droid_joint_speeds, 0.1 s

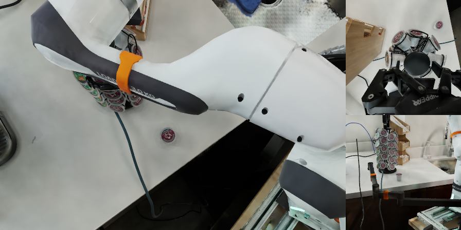R joints 29 22 -24 -75 9 95 -44, 657 119 342, 0 0 -100, -75 66 0, 79. Camera 326 263 1029, 14 -17 -98, -77 -64 0

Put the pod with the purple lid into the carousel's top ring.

[0.15, -0.39, 0.07, -0.40, -0.25, -0.03, 0.10, 0.18]
